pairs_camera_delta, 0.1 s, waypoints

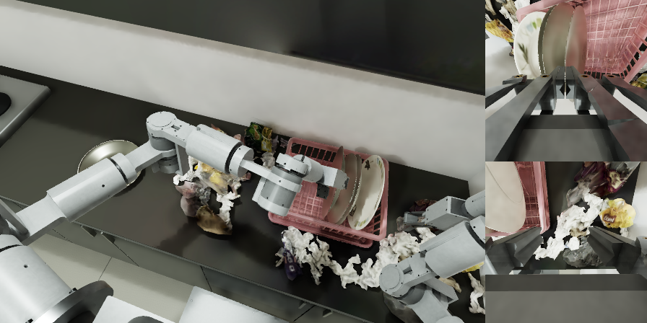R 484 189 799, 5 43 90, 95 26 -18, 67. L 267 57 833, 51 15 85, -82 -22 53, 2. Camera 981, 0 -56 -83

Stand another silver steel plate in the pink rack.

R: position x=+0 y=-3 z=-2 rotation rx=+0.2 ry=+0.0 rz=-0.3 grip=+2 | L: position x=+0 y=+1 z=+3 rotation rx=+0.7 ry=-0.5 rz=+0.0 grip=-2
